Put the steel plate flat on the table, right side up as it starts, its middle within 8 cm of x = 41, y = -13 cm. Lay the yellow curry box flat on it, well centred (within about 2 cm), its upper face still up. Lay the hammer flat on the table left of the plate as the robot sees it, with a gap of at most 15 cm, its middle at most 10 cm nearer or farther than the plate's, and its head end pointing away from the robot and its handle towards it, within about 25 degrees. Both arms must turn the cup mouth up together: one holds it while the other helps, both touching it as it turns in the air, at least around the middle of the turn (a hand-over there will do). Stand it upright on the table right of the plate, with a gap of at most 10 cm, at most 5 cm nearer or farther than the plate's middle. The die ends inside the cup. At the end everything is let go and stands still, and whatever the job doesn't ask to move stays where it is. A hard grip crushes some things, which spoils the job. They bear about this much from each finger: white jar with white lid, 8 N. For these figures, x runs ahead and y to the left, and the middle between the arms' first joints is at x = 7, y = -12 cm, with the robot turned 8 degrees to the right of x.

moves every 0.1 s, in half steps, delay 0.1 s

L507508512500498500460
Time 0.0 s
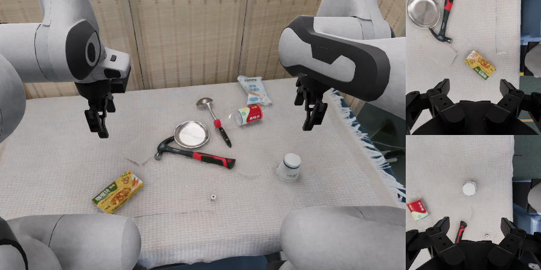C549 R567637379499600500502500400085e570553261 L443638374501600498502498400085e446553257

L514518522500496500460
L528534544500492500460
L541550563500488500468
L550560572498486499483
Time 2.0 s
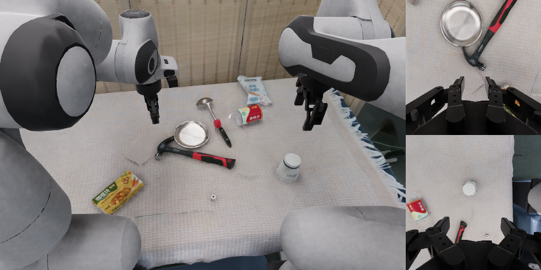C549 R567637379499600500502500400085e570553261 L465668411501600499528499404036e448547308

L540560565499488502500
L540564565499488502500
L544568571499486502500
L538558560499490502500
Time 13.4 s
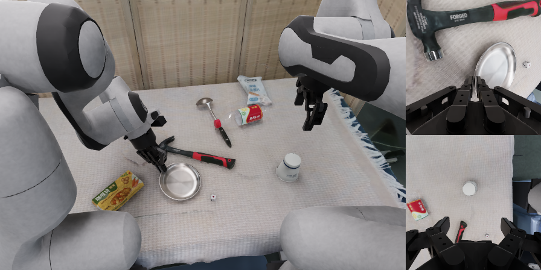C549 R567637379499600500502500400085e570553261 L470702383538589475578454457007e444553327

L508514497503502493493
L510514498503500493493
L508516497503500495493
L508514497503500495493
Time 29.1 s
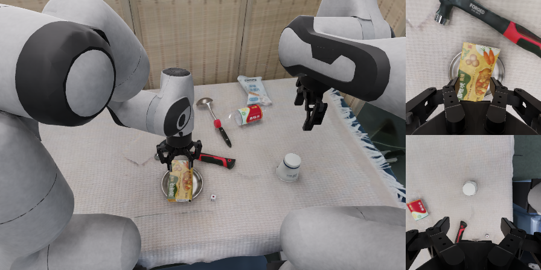C549 R567637379499600500502500400085e570553261 L485693380499599484597505523052e452548314

L491492553507446503500
L489496557509446504500
L490502559509446504500
L492508560509446504500
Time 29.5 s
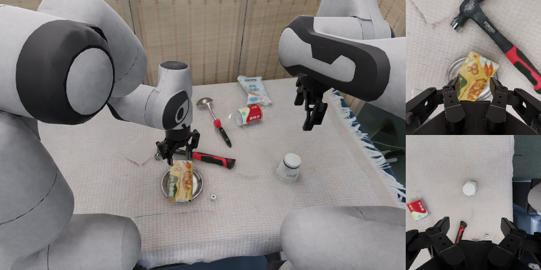C549 R567637379499600500502500400085e570553261 L484691385499599487587507549052e452548314

L493512561508446502500
L497518563509446500500
L496522565509446500500
L498526565509446500500
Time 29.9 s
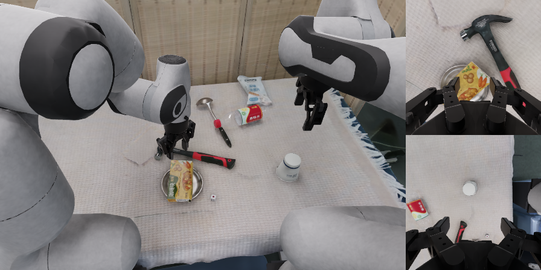C549 R567637379499600500502500400085e570553261 L482690392499600492570507571052e451549316

L500528562510448498500
L501530558508454497500
L504528548506462496500
L505526542505470498500
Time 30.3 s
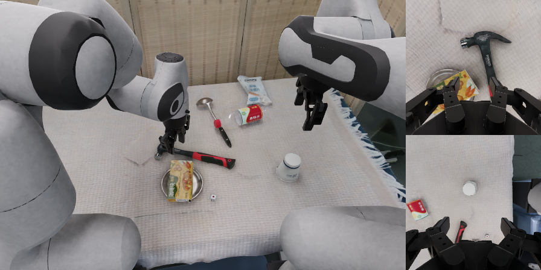C549 R567637379499600500502500400085e570553261 L481691399499600496550504587052e450550320

L506524538505474498500
L507522537505476498500
L506522534505476498500
L506522529505484498500
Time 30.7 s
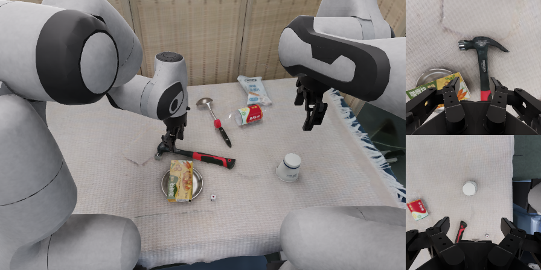C549 R567637379499600500502500400085e570553261 L480692402499600497537503593052e450551323

L504522529505484498500
L504522529504484497500
L506520525504488497500
L505520522504494497500
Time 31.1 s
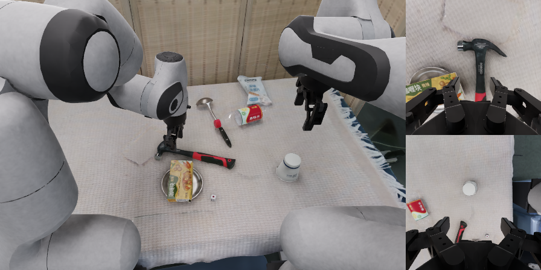C549 R567637379499600500502500400085e570553261 L480692404499600499529502596052e450552324

L507518519
L506518516
L506518516
L506518516
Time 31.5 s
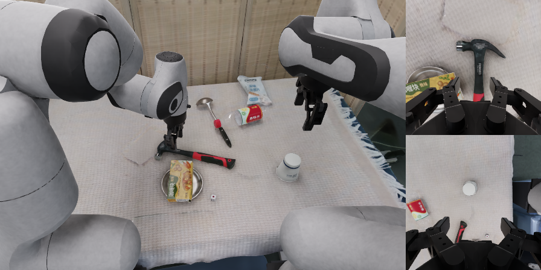C549 R567637379499600500502500400085e570553261 L480693405499600499528501596052e450552325

L505516513
L505512509
L502506505
hold
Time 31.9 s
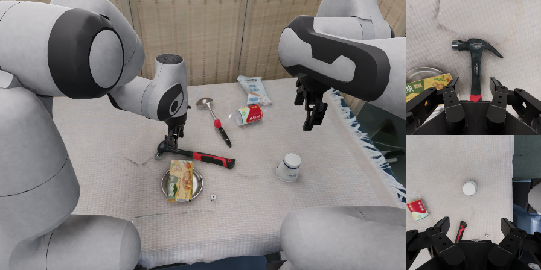C549 R567637379499600500502500400085e570553261 L481695407500600500527500596052e451553327

hold
L498494499
L499494497
L499496497
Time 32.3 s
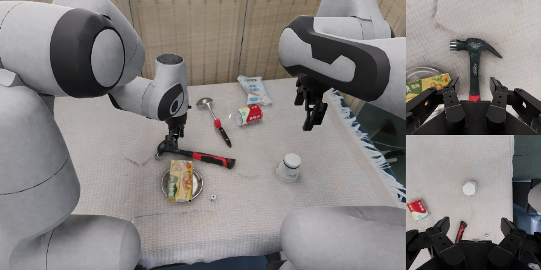C549 R567637379499600500502500400085e570553261 L481695407500600500527500596052e451554328

L497496496
L497496496
L497496496
L497496496
L497496496
L497496496
L497496496
L498496495
L498498495
L498500495
L498500495
L500500496
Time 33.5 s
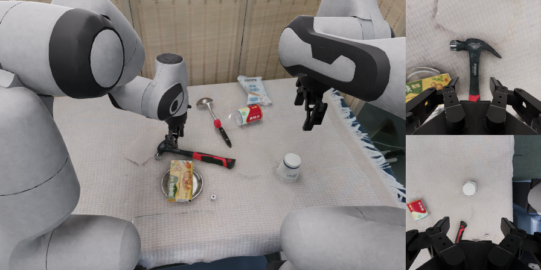C549 R567637379499600500502500400085e570553261 L481695407500600500527500596052e451553327

hold
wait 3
L500510500
L498520499
L498540499
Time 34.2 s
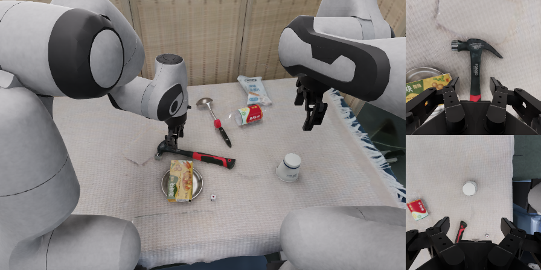C549 R567637379499600500502500400085e570553261 L481695407500600500527500596052e451553327

L497560501500498500500
L499572506
L503580508
L507570510
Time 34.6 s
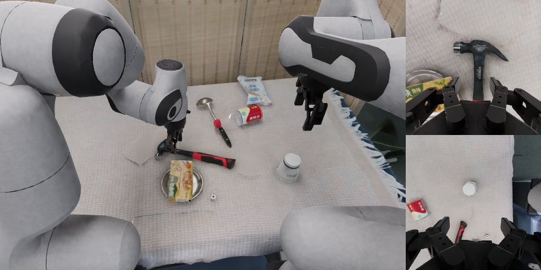C549 R567637379499600500502500400085e570553261 L479699405499600500527500596052e451554329

L509558513
L508538515
L509524519
L508518521
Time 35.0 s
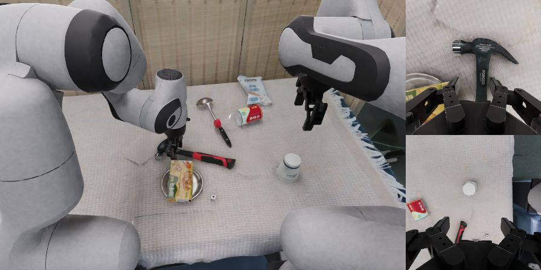C549 R567637379499600500502500400085e570553261 L479706404499600499527501596052e451557334

L509516519
L507516519
L507516519
L506516516501500498460
L506516511501500498460
L504512506499500497460
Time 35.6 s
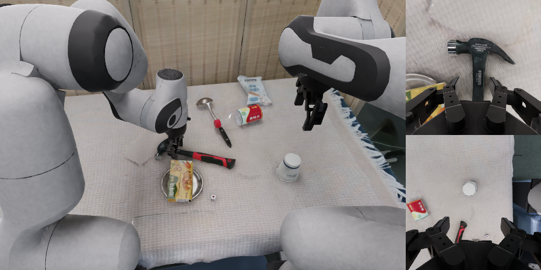C549 R567637379499600500502500400085e570553261 L480707406500600500527500596043e451558335

L503506504498500499465
L500500500500500500500
hold
hold
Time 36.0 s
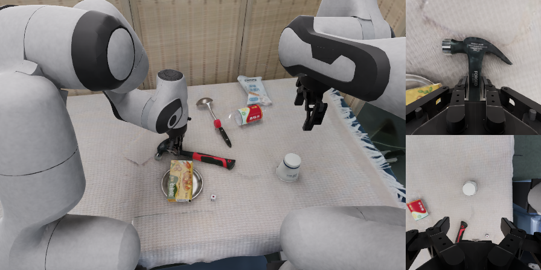C549 R567637379499600500502500400085e570553261 L481707407500600501526499596023e451559337

L500500500500500500514
L500500500500500500477
L500500500500500500477
L500500500500500500471
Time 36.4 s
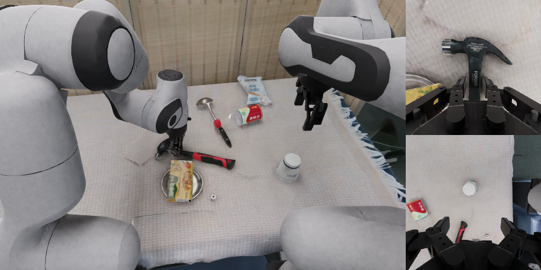C549 R567637379499600500502500400085e570553261 L481707407500600501526499596026e451559337

L499500497500500500477
L499500497500500500477
L499500497500500500477
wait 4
L498488499
L498476499
L496442498498502499490
L495408497
L485388491498512499490
L473376483500522500490
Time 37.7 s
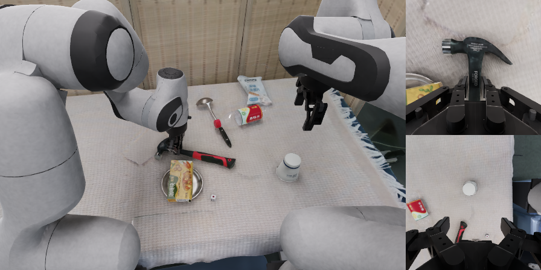C549 R567637379499600500502500400085e570553261 L481705407500600500527500596023e451558335

L454394467500536500490
L440418450500546500490
L429442436498554499490
L427458430498556499490
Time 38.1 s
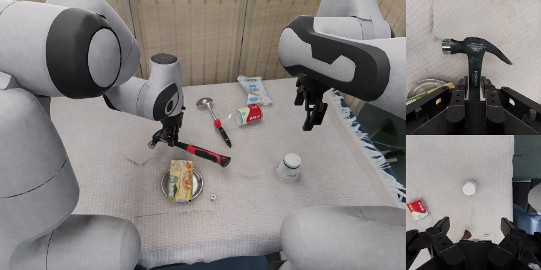C549 R567637379499600500502500400085e570553261 L476694406500600501543499590023e450552326

L427464430498558499490
L429466436501558498490
L431466439501558498490
L431468444504558497490
